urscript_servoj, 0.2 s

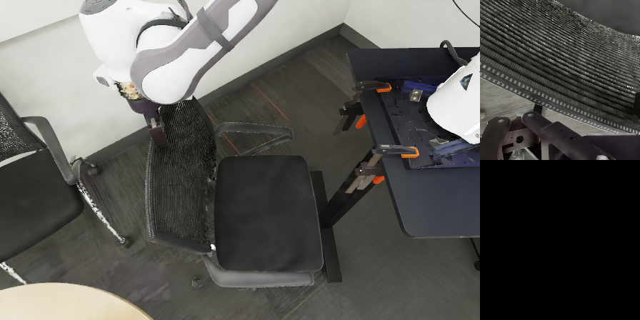R joints -2 63 3 -66 -3 128 -18, 751 0 170, -2 2 -100, -31 95 2, 88. Camera 560 415 755, -2 -48 -87, -100 4 0
servoj([-0.0425, 1.1078, 0.0507, -1.1491, -0.0561, 2.2365, -0.3143])
rq_move(0)

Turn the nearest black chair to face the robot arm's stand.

servoj([-0.0385, 1.1056, 0.0135, -1.1441, -0.0258, 2.2500, -0.2151])
